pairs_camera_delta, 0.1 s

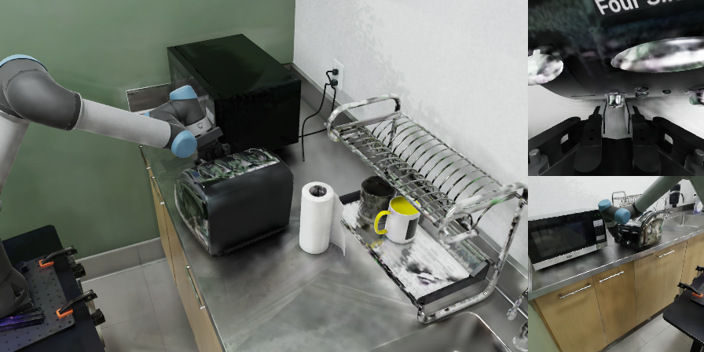R -139 -7 1599, 39 86 33, -84 48 -24, 22. Camera 1009, 0 -80 -60

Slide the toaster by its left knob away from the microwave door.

position x=-2 y=+0 z=+3 rotation rx=+0.1 ry=-0.3 rz=+0.1 grip=-17
